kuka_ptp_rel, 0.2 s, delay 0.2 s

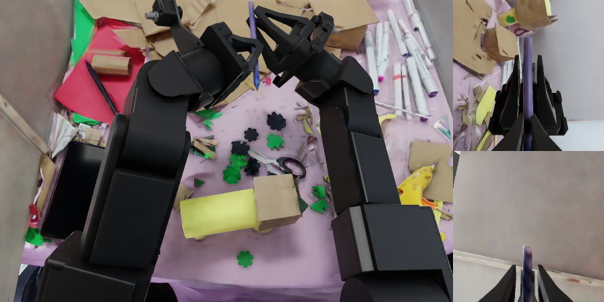R joints -48 -5 -3 -37 -109 6 61, 668 -24 233, 48 79 37, 0 42 -91, 18. L joints 41 3 -17 81 71 36 -46, 614 -15 236, 65 -69 -33, 1 -42 91, 6. Camera 288 38 657, 38 -3 -92, -1 -100 3

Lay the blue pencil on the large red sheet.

R: PTP_REL {A1 1.61, A2 2.23, A3 0.45, A4 -3.67, A5 1.15, A6 -2.20, A7 0.29}
R: GRIP(23.8)
L: PTP_REL {A1 0.17, A2 -0.83, A3 0.59, A4 0.46, A5 0.19, A6 0.10, A7 -1.06}
L: GRIP(1.5)
